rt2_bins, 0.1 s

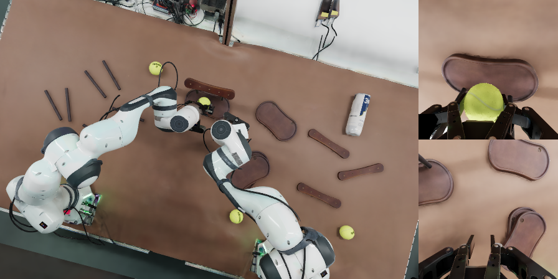R 454 -147 162, -2 -18 -98, -24 -95 18, 30. L 610 26 78, 45 -16 -88, -1 98 -18, 63. Camera 367 -64 1436, 6 1 -100, 28 -96 1

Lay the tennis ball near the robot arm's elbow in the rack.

0 120 120 122 124 131 108 164 128 128 126 128 128 128 186
